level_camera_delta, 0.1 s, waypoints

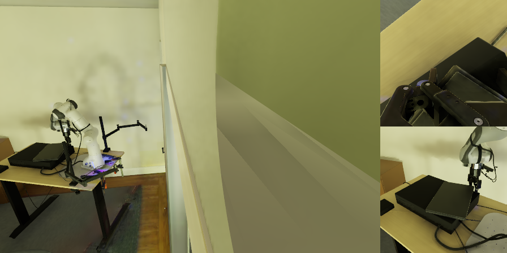R -1386 1155 2055, 4 99 -12, 71 -11 -69, 75. Camera 1154, 0 41 91, 100 0 0

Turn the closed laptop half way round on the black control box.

R513497448496501501501
